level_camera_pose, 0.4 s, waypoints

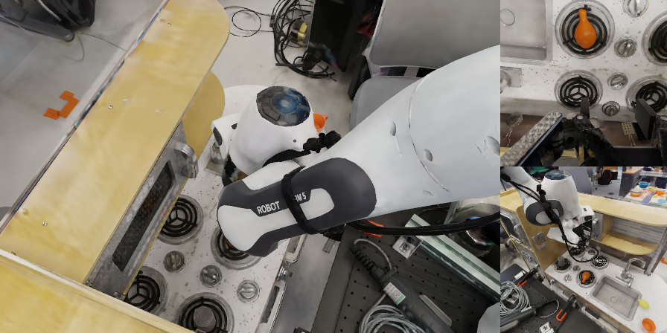R -38 775 364, -22 97 5, -28 -2 -96, 50. Camera 1044, 0 87 50, 100 0 0
R490694341478597505472498404050

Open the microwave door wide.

R486673350478597509462500407050
